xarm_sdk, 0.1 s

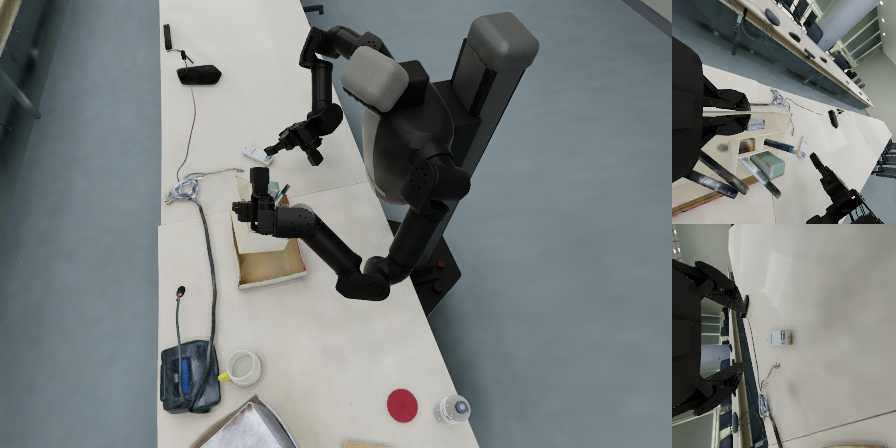R 364 -399 137, 54 -57 -62, 73 68 0, 92. L 510 -37 256, 34 -71 -62, -91 -6 -42, 3. Camera 379 680 1208, -13 -51 -85, -97 26 0
right.set_servo_cartesian([363.9, -398.6, 136.5, -179.9, 52.0, 133.3])
right.set_gripper_position(848)
left.set_servo_cartesian([510.3, -36.9, 255.6, -146.2, -41.4, -109.9])
left.set_gripper_position(28)

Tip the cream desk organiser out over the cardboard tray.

right.set_servo_cartesian([363.7, -398.4, 136.3, -180.0, 52.0, 133.2])
right.set_gripper_position(850)
left.set_servo_cartesian([510.5, -36.9, 255.6, -146.0, -41.3, -109.9])
left.set_gripper_position(0)
